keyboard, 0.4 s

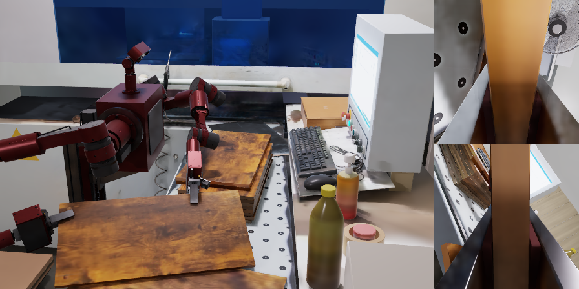R -445 698 1281, 88 -15 46, 10 -88 -47, 12. L -74 693 1363, 5 48 -88, 9 -88 -47, 12. Camera 827, 0 34 94, 100 0 0

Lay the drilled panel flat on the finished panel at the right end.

R> x12 L> d1 r2 s1 k1 z15
